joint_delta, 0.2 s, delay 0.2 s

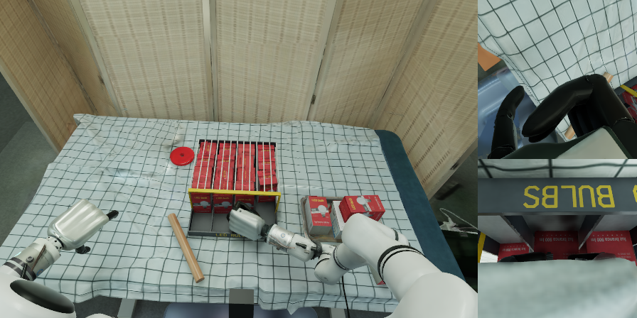R joints 59 -120 -18 -40 -84 69 -72, 429 -13 45, 77 -2 -64, 3 100 0, 26, tips -10 97 116, -26 122 137, -30 84 91, -39 83 66, -55 82 58. L joints -28 -60 30 -103 89 93 38, 281 357 168, 21 -7 -98, 84 -49 22, 86, tips 2 73 138, 14 149 148, 20 81 84, 34 84 73, 49 86 63. Camera -44 12 827, 66 -1 -75, 1 -100 2

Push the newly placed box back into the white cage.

R465589542219555550309510t500500500i500501500r500500500 L500500500500500500500504t500500500i500500500
